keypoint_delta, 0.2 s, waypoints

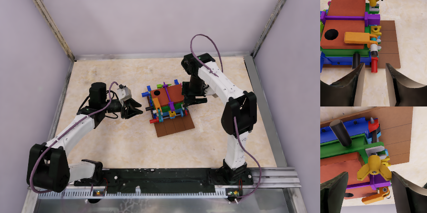R 97 801 491, -1 100 -4, 1 -4 -100, 66. L -115 766 428, 94 25 23, 25 -6 -97, 32. Camera 945, -3 87 49, 100 3 0

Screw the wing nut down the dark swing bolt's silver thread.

R502501496506501503502500495 L500500500501499495499500504
